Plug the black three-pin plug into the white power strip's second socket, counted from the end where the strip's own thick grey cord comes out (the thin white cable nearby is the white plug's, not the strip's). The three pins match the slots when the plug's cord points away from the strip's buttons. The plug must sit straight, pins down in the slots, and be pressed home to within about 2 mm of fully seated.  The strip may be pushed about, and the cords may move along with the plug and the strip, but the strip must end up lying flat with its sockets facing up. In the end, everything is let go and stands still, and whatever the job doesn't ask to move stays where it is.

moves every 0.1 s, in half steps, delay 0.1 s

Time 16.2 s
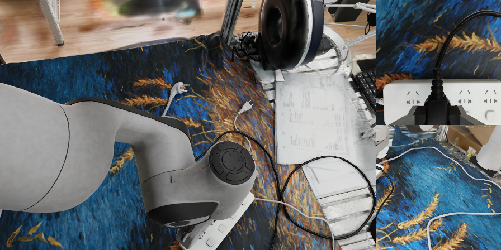C562 R526685293503600497565500576020e432563281

hold
R498496499
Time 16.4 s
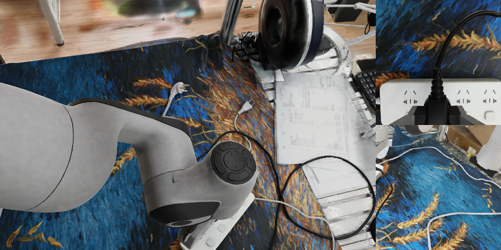C562 R527686293504600497565500576020e433564281

R496496500
R496496500
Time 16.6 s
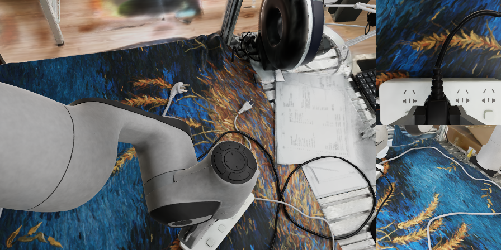C562 R528686293504600497565500576020e433564281

R496496500
R496496500
R496496500
R496496500
R496496500
R496496500
R496496500
R496496500
R496498500
R494498498
R494500498
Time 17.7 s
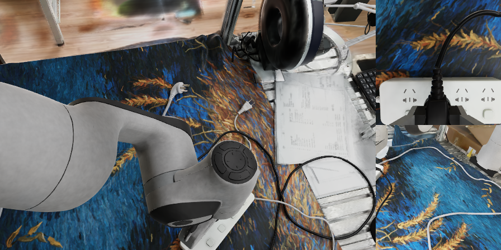C562 R528685293504600497565500576020e433564281

R494500498
R496500500
hold
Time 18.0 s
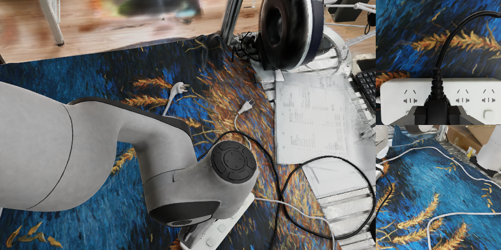C562 R527685293504600497565500576020e433564281

hold
hold
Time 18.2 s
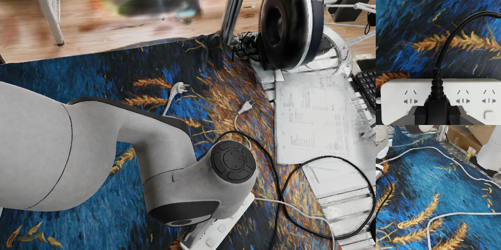C562 R527685293504600497565500576020e433564281

hold
R499504497
R499508497
R499512497
R501514498501500503490
R503516499
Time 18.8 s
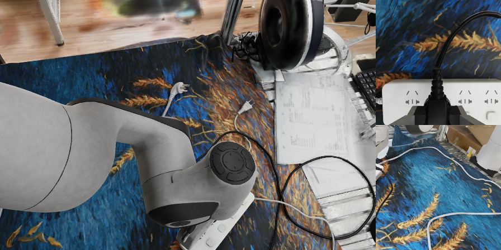C562 R526686292503600497565500576020e432564281

R504518500
R504522500
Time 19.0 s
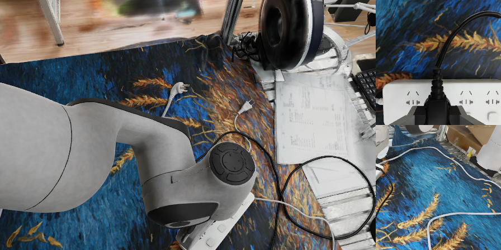C562 R526686292503600497565501576020e433564281

R506526502
R506528502
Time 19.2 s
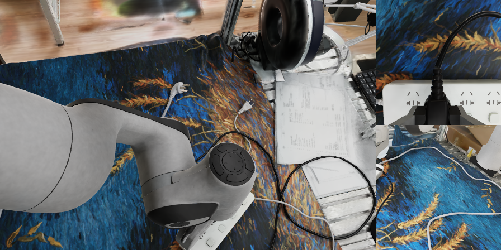C562 R526686292503600497565501576020e433564281

R508528503
R511524502
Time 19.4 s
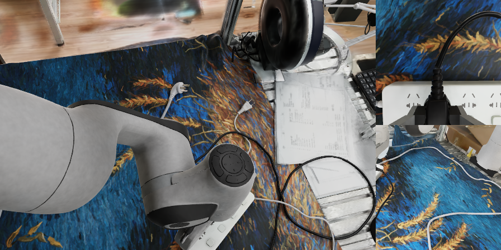C562 R525687292502600497565501576020e433564281

R512518503
R513516501
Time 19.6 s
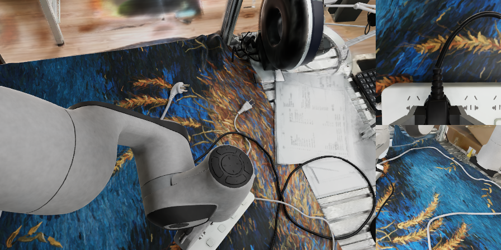C562 R525688292501600497565501576020e433565281

R515514502
R515514502
R515514502
R513512501
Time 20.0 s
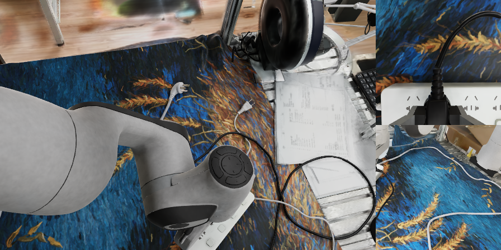C562 R525688292502600497565501576020e433565281

R511512502
R508512503
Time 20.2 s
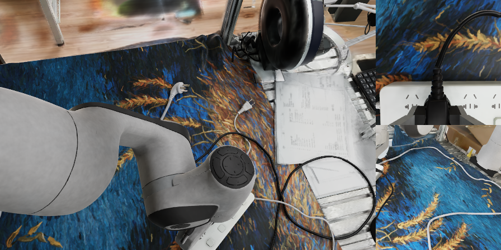C562 R526689292502600497565501576020e434565281

R507512504
R505508503
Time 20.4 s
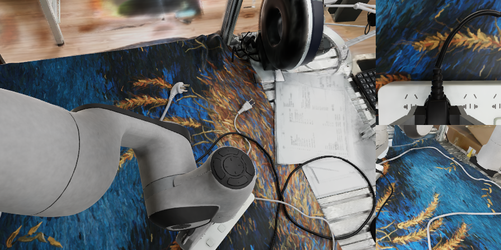C562 R526689292502600497565501576020e434566281

R504506505
R502506504
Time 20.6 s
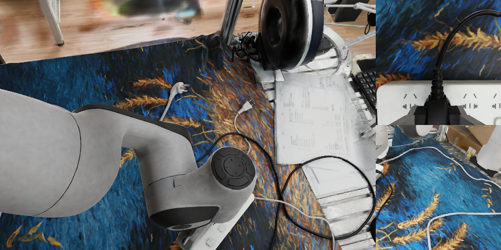C562 R527689292502600497565501576020e434566281

R502506504
R504506505499500497490
R505508508
R506510509500500496490
R505512508
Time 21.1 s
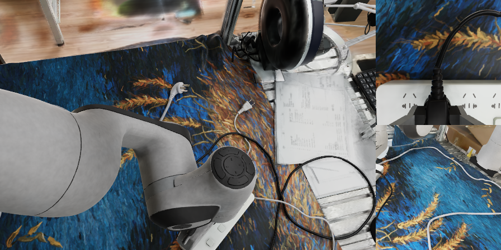C562 R527689292502600497565501576020e434566281

R503512507
R502506504
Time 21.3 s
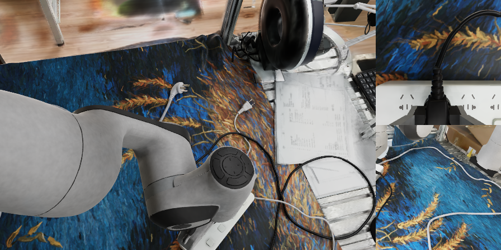C562 R527691293503600497565500576020e435567281

R503496502
R503490502
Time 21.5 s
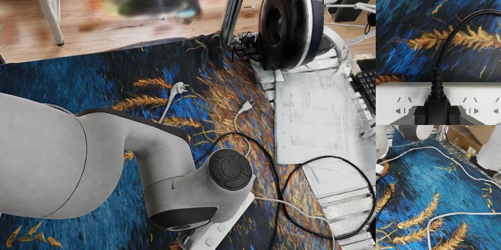C562 R527692293503600498564500576020e435568281

R503490502
R502490501
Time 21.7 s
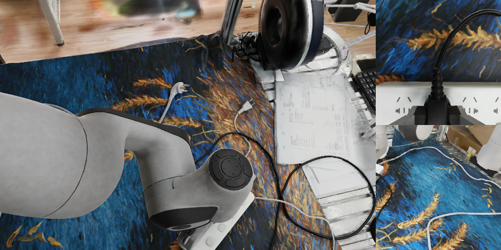C562 R527692293503600497564500577020e435568281

R502490501
R500492500
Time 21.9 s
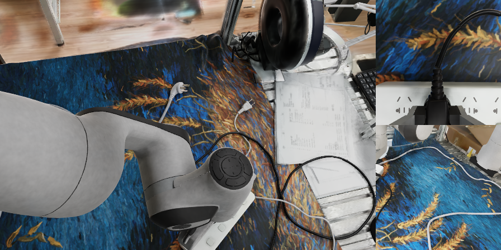C562 R527692293504600497564500577020e435568281

R498492499
R498494499
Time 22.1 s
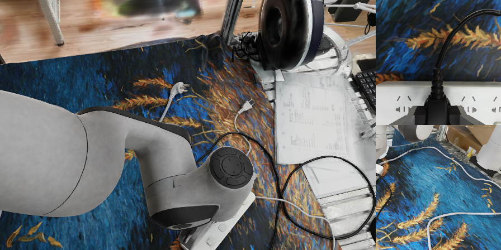C562 R528691293504600497565500576020e435568281

R496498500
R496498500
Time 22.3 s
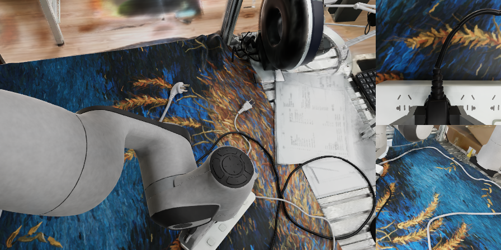C562 R528691293504600497565499576020e435568281

R494500498
R494500498
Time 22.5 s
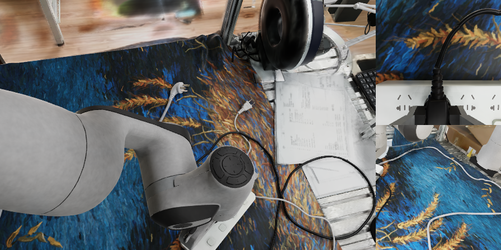C562 R528691293504600497565500576020e435567281

R494500498
R494500498
R494500498
R496500500
R496500500
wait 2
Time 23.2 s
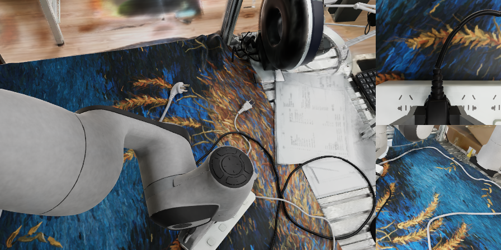C562 R528691293504600497565500576020e435567281

hold
R500504500
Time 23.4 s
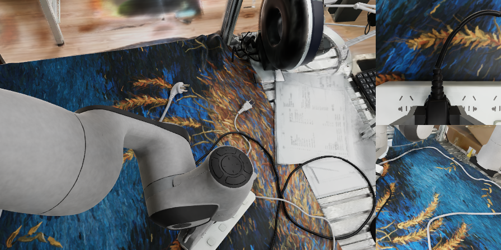C562 R527691293504600497565500576020e435567281

R500508500
R500514500
R502516501
R502520501
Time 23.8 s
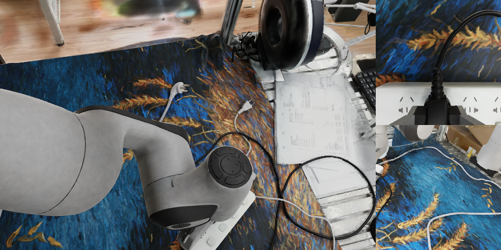C562 R527691293504600497565500576020e435567281

R502524501
R502528501
R504532500
R503536499
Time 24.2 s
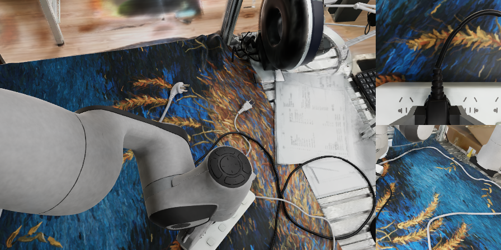C562 R527691293504600497565500576020e435567282

R502538501
R504540500
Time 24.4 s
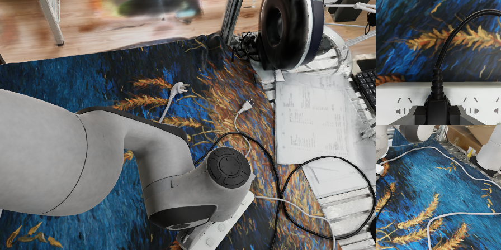C562 R527692293504600497565500576020e435568282

R504540500
R503544502
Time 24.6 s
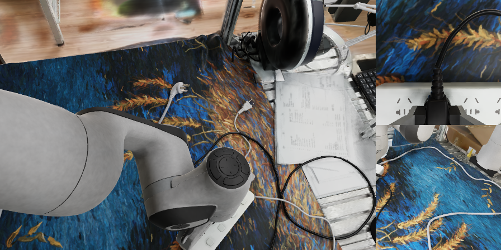C562 R527693293504600497565500576020e435568282

R503548502
R503550502
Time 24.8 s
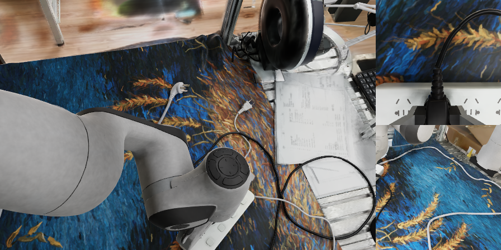C562 R527693293504600497565500576020e435568282

R506550502
R506550502
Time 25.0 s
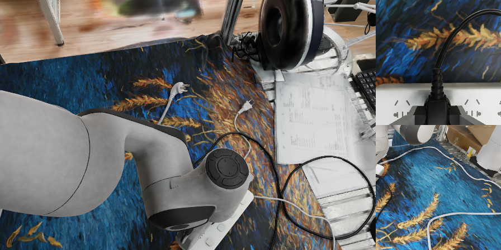C562 R527694293504600496565500576020e436568282

R506550502
R500500500
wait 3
R500500500500500500519
R500500500500500500519
R500500500500500500518
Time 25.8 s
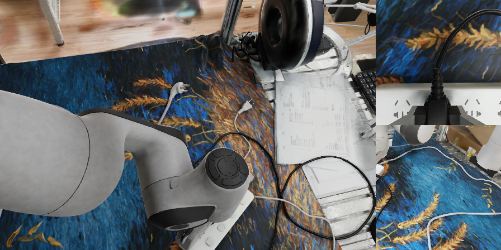C562 R527694293504600496565500576029e436568282

hold
hold
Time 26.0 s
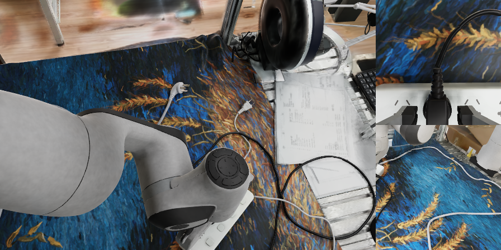C562 R527694293504600496565500576039e436568282

hold
hold
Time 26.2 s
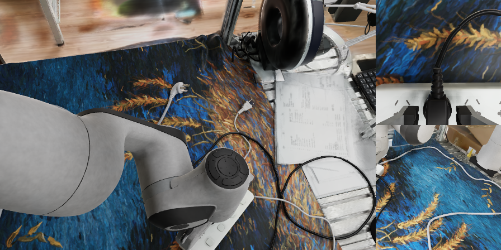C562 R527694293504600496565500576038e436568282

hold
R500484500500500500510
R500468500500500500510
R500440500500500500516
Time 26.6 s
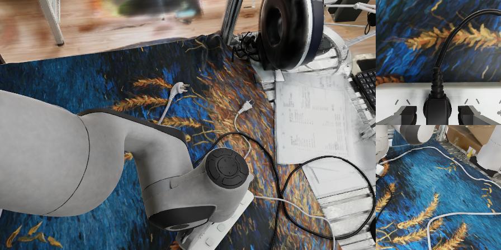C562 R527693293505600496565500576045e435568282

R497420501501500503510
R494408501501500503516
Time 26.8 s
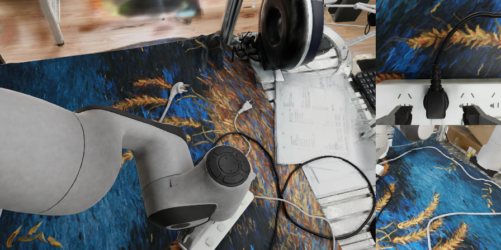C562 R528689293505600496565500576055e434566281

R492406502501500503509
R489420502502500504516
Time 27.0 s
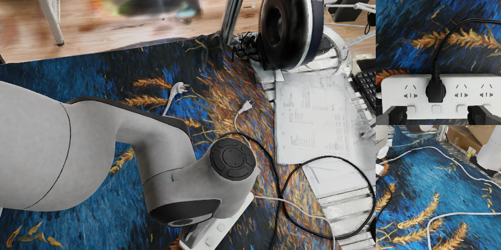C562 R528682292506600495565500576065e432562281

R488434504502500504510
R487462506504500505506
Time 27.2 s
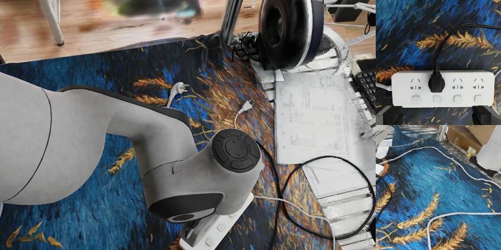C562 R528676292506600494565500576074e429559282

R490482505504500505500
R490496505507500504500
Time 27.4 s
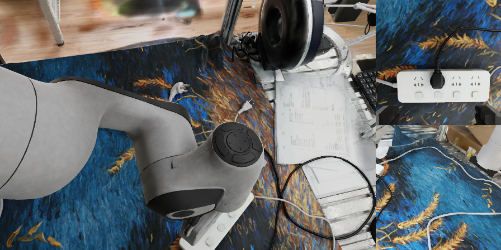C562 R528672292506600494565501576078e427557282

R491502506507500504500
R494502506507498504500
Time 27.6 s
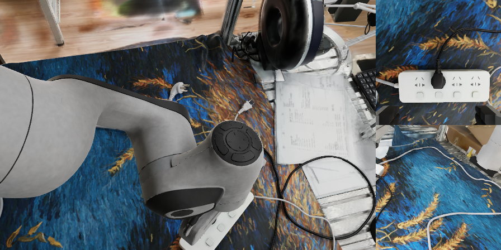C562 R527672292506600494566501575078e427556282

R496500507505498503500
R498500506
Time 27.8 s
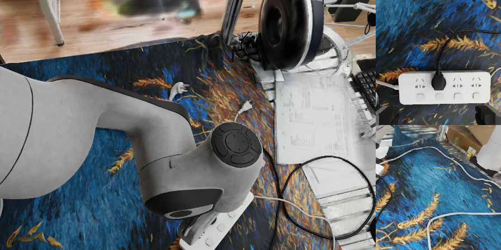C562 R527672292505600495566500575078e427556282

hold
hold
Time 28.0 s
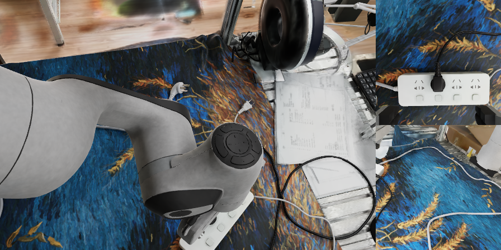C562 R527673293505600496566500575078e427556282

hold
hold
